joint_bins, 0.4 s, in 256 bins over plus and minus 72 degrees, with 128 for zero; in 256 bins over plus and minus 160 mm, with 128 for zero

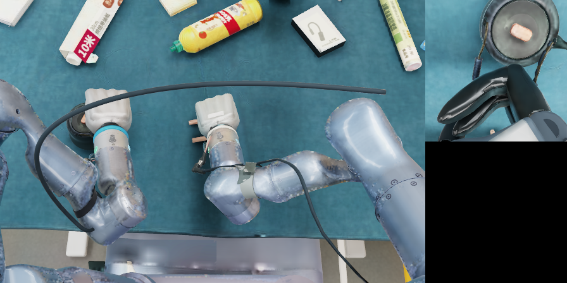R joints 77 -121 21 -74 0 74 -67, 375 19 8, -18 22 -96, 94 32 -10, 5, tips -16 104 95, -38 114 127, -35 80 77, -48 80 63, -63 76 56. L joints -65 -106 -5 -103 -1 106 52, 356 213 69, 1 -9 -100, 99 11 0, 0, tips 8 103 93, 31 111 126, 34 76 83, 44 79 65, 61 78 58. Camera -4 1 854, 40 2 -92, 6 -100 0

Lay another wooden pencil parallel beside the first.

133 129 125 127 133 129 131 74 125 126 134 127 134 130 128 128 128 128 128 128 128 128 128 129 125 130 134 130 125 127 0 128 128 128 128 128 128 128 128 128 128 128 128 128 128 128
